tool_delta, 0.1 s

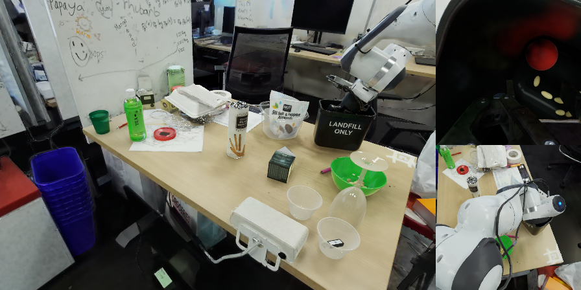R 454 458 864, -37 92 14, 92 35 18, 57. Camera 527, 1 53 85, 100 -2 0

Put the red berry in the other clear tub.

R513509522499506503501
